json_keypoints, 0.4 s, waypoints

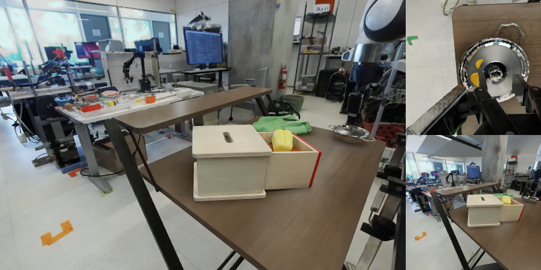R 478 -194 73, 0 0 -100, 1 100 0, 38. Camera 365 560 283, 68 -62 -39, -68 -73 -3
{"arm": {"points": [478.0, -193.6, 192.9, 478.0, -222.5, 72.9, 478.4, -165.0, 72.9]}}

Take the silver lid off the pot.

{"arm": {"points": [477.9, -194.2, 169.8, 478.0, -223.2, 49.8, 478.3, -165.6, 49.8]}}
